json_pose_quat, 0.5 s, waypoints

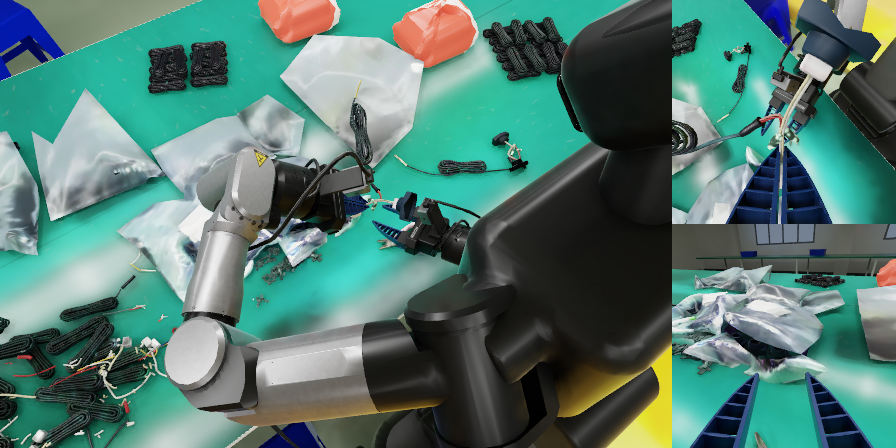R 355 -20 71, 90 39 -17, 40 -92 -1, 46. L 323 81 256, -22 -72 -65, -86 46 -22, 2. Camera -10 383 963, 40 -29 -87, -59 -81 0
{"right": {"position": [0.355, -0.020, 0.071], "rotation": [0.134, -0.750, -0.151, -0.630], "gripper": 0.046}, "left": {"position": [0.323, 0.081, 0.256], "rotation": [0.294, 0.429, -0.802, 0.295], "gripper": 0.002}}

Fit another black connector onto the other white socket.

{"right": {"position": [0.363, -0.015, 0.046], "rotation": [0.133, -0.749, -0.160, -0.629]}, "left": {"position": [0.311, 0.087, 0.259], "rotation": [0.222, 0.207, -0.881, 0.363], "gripper": 0.000}}
